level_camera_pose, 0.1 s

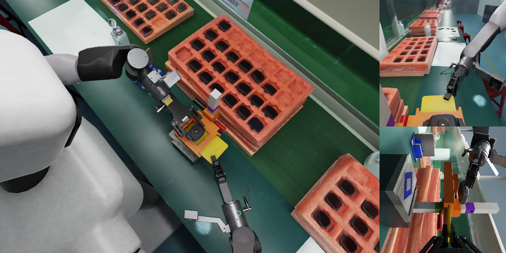R 76 684 139, -28 0 96, 1 -100 0, 3. L 14 638 222, 65 40 -64, -69 -2 -72, 52. Camera 851, 0 94 34, 100 0 0
R519671285472500596501400500003 L504660305565540436431498428052

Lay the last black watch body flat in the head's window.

R519671285472500596501400500000 L506662305565542437431500428011
